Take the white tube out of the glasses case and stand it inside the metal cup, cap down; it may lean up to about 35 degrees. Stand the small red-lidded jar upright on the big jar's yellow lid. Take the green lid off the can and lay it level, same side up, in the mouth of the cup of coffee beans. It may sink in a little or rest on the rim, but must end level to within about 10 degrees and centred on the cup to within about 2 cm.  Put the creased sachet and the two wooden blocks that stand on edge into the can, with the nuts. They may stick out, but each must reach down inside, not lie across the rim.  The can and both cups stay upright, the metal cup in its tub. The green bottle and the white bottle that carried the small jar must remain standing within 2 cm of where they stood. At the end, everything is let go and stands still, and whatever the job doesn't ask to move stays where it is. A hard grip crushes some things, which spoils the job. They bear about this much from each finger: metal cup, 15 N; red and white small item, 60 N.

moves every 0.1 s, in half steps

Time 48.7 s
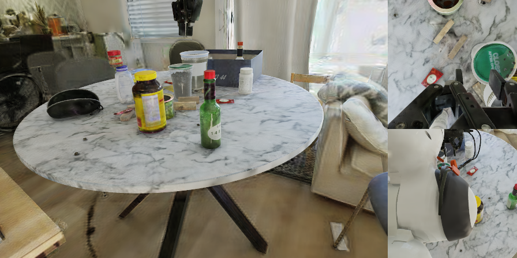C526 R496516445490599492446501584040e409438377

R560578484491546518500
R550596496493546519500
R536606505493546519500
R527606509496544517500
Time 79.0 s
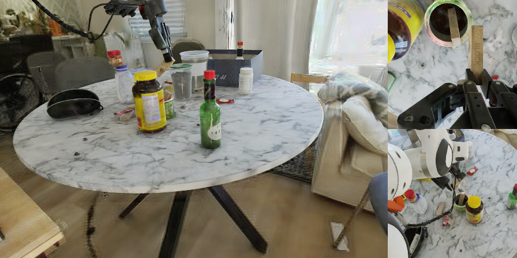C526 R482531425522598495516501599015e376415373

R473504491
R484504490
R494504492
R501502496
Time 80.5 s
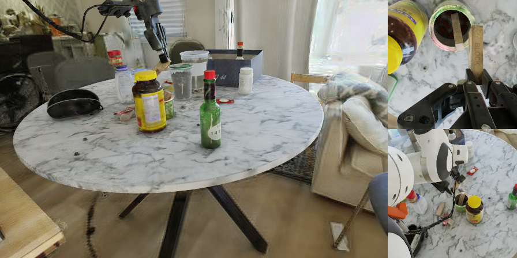C526 R480531423525597495515501599015e374413370

R481502470493506461490
R463508468494506457490
R458508469496504458490
R463510468496504458490
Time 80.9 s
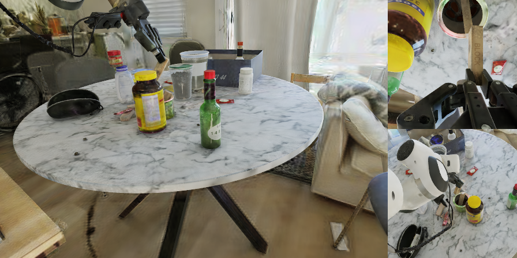C526 R478531419547588491517501598015e365413371

R473510468494506457490
R483508471493506453490
R492504473491508448490
R501502473487508445490
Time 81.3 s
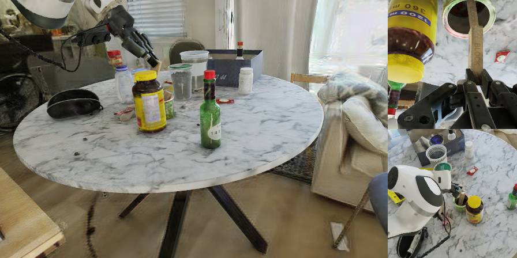C526 R473533417563577488520499598015e350419380

R506498475484508442490
R512494476484508440490
R514502479489506456490
R513514483493504469490
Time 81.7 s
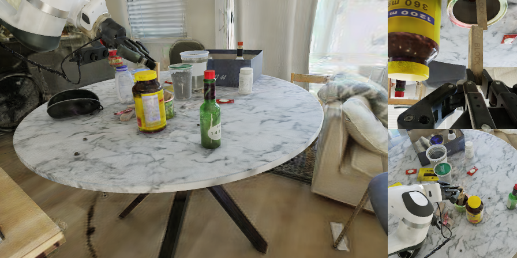C526 R473534415579559482522501598015e333436394

R512520485498504483490
R510522486500504494490
R507528489
R504534491
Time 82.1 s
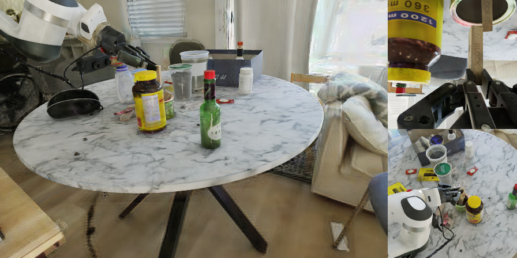C526 R474536415582554480522502598015e328446398

R502546492505502503490
R503554495505504503490
R504558493506504501490
R505554495
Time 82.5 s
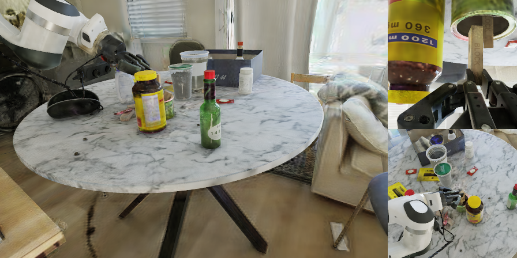C526 R473542414582555481522502598015e329449400

R507546498
R509530498
R509526498
R509524498
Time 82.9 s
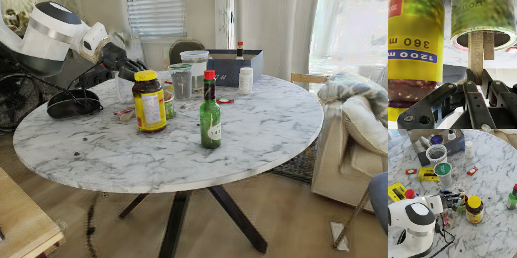C526 R473546414582554481522501598015e329453402

R507528498
R507530498
R507530498
R507524498
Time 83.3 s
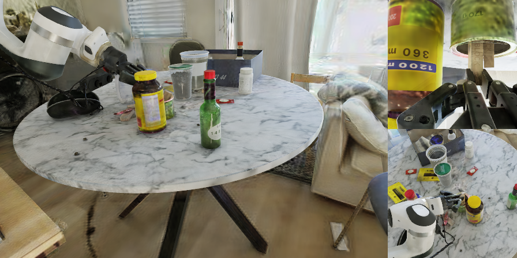C526 R473549414582554481522501598015e329455403

R507518498
R507514498
R507512498
R507510498
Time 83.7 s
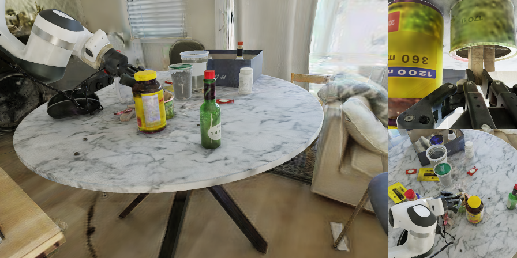C526 R473551414582554481523500597015e330456404

R505506497
hold
hold
hold
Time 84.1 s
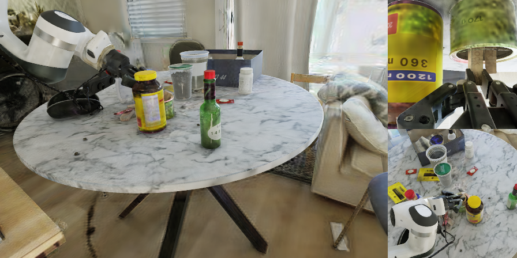C526 R474551414581555481524499597015e331456404

hold
R498498501498498501518
R498496501498498501518
R494488500500500502518
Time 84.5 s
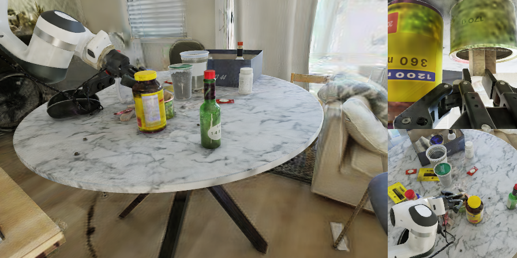C526 R474551414581555481523500597027e331456404

R491478502500500500509
R485462502
R481448503
R457442499500496508500
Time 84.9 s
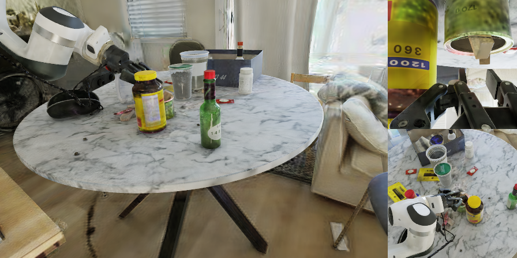C526 R474547416583553483521500598032e329454403

R436444494502492515500
R413472486502484525500
R397502484504476534500
R393528483502470542500
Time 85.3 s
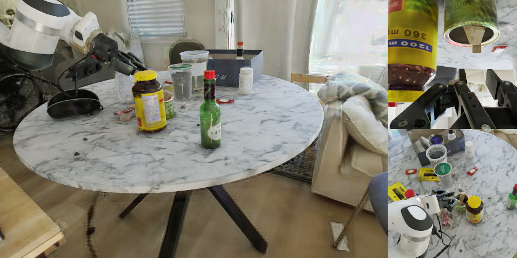C526 R466542417580559490512500599032e326445396

R395540481503466544500
R399544484501466546500
R400544487501464546500
R399544491499464545500
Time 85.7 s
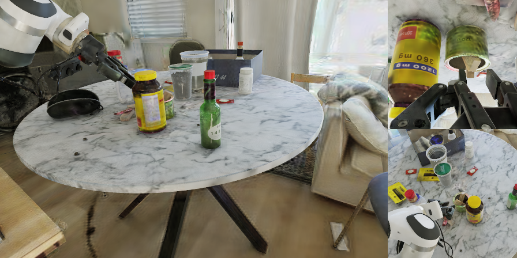C526 R454547416570571503494502600032e331433389

R405542492499466543500
R420534492499474537500
R430528492500480531500
R437522494500484525500
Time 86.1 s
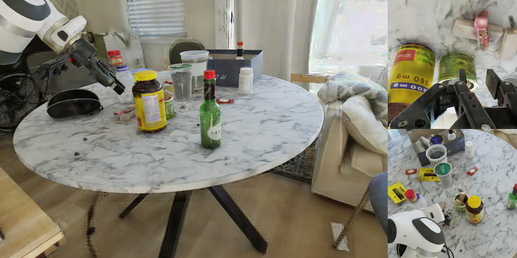C526 R445551416559580510481502598032e338423383

R442520493499486520500
R448518493500490516500
R453516490500492515500
R457516491498492514500
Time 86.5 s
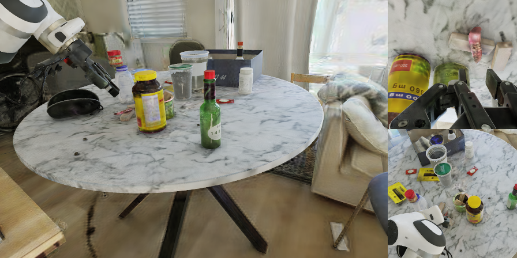C526 R440552416554583512477501597032e341420380

R457516491498492514500
R457516491499492512500
R459514490499492512500
R464512489498494510500
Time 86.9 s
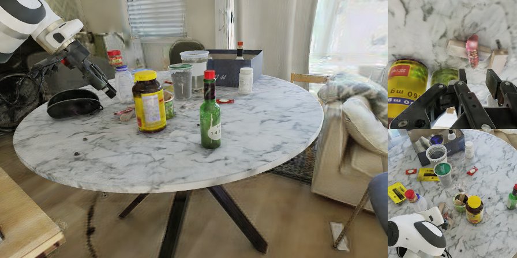C526 R438553416552585513474501597032e343419379

R469510490498496510500
R473508491498496508500
R474508489498498508500
R476508490498498508500
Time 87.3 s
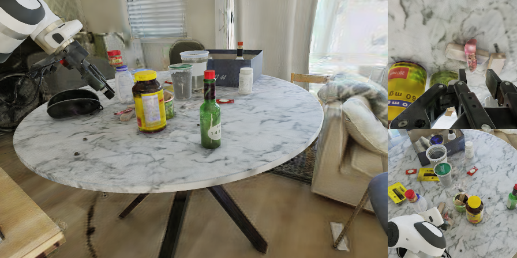C526 R436554416550585514473501596032e343418378

R480506491499500506500
R487504493
R493504494
R499502498
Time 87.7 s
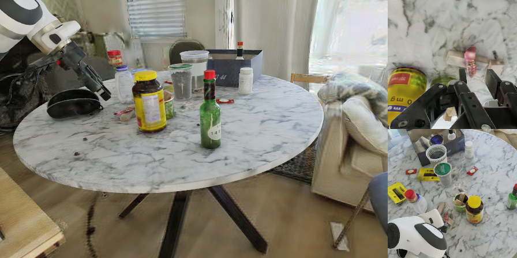C526 R434555415548587514472500596032e344417376

hold
hold
hold
R504500501
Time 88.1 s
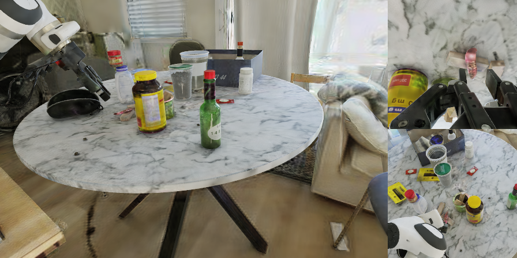C526 R434555415548587513473500596032e345416376

R504498501
R504498501
R504498501
R504500501
R504500501
R509524504500510498500
R513544505500518498500
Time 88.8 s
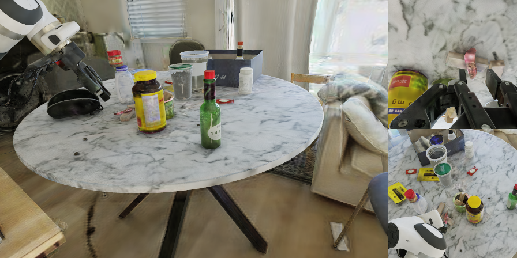C526 R433556415548587513475500597032e345417377

R515554506499522498500
R522554502499518498500
R524550502499512496500
R523544500499506498500
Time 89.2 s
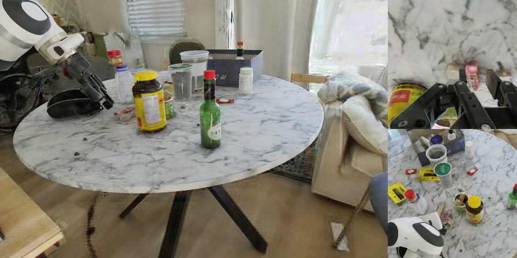C526 R434563416548587508482501598032e345422384

R520538501
R518532503
R514526502
R512524501
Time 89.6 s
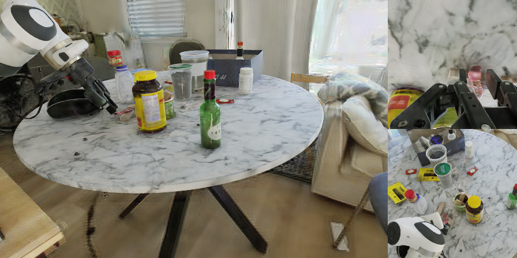C526 R436566416549587506483502598032e346426388

R510524502
R510526502
R510526502
R510520501
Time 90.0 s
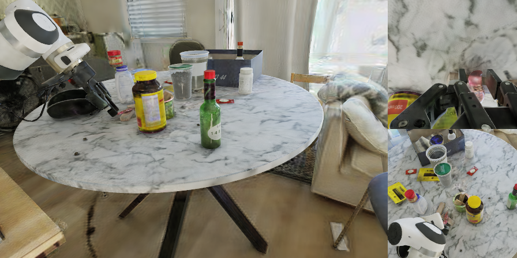C526 R437568416549587506483502598032e347428391

R508516500
R506512500
R506510501
R504510501
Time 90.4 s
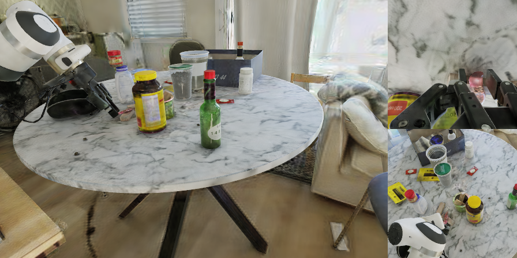C526 R437569416549587507483502598032e347429392

R504510501
R504508499
R505506497
R504502499
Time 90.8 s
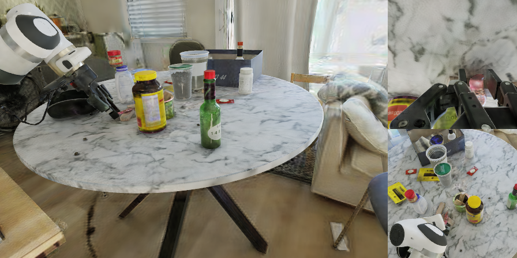C526 R437570416549587508484500599032e347430393

hold
hold
hold
hold
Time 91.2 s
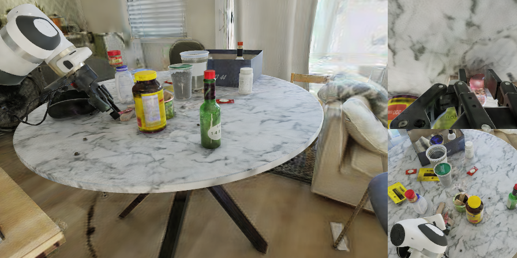C526 R438570416549587508483501599032e347431393

hold
hold
R498498500502500500468
R498498500502500500468
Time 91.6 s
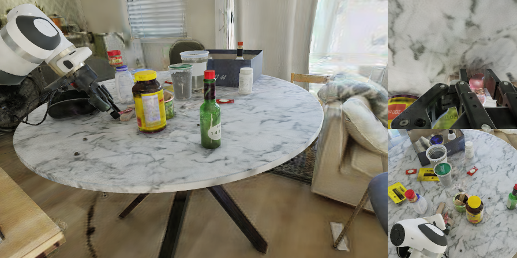C526 R438570416549587508483501599025e347431393

R499498498500500500471
R499500498500502500480
R497500497500502500481
R497500497500500500481
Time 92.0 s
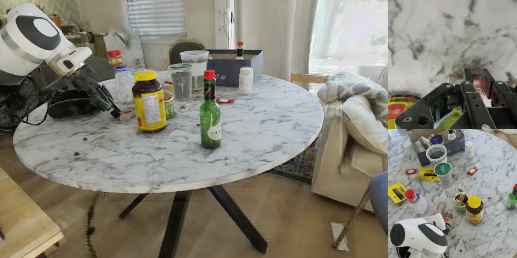C526 R438570416550586508483500599019e347431393

R497500497
R497500497
R497500497
hold
R494488499
R492478498
R486460497
R482444497
R478416496498504516490
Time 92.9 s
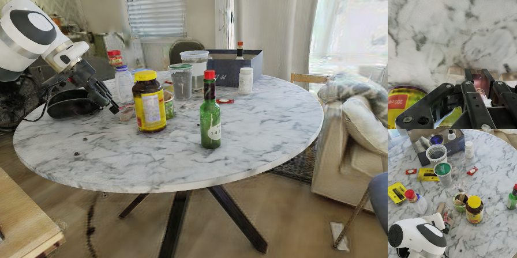C526 R438565416551585509482501598019e346427388

R476394496494506530490
R482382499494506546490
R483386504497504561490
R492408515498502574490e644408291
